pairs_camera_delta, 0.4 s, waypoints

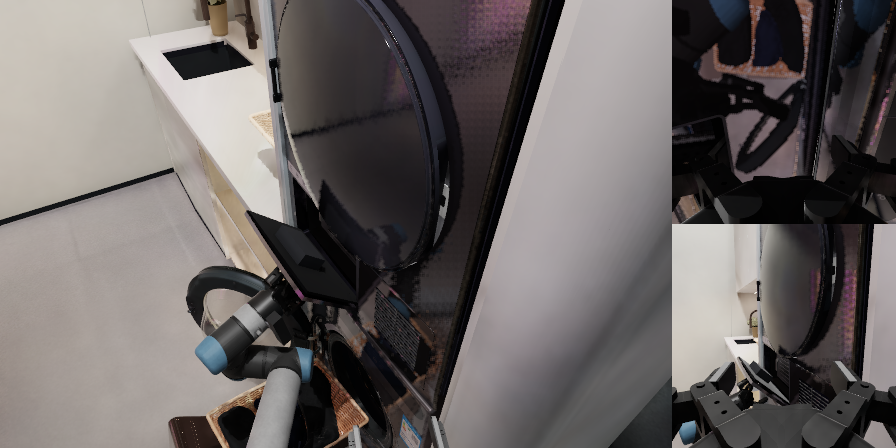R 69 242 547, -11 -73 68, 99 -8 7, 85. L -67 111 1091, 70 -60 38, 18 67 72, 85. Camera 1735, -1 -75 -66

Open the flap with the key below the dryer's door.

R: position x=+0 y=-1 z=-1 rotation rx=+0.1 ry=-0.2 rz=-0.1 | L: position x=+10 y=-16 z=-9 rotation rx=-7.1 ry=-8.5 rz=+9.5 grip=+1
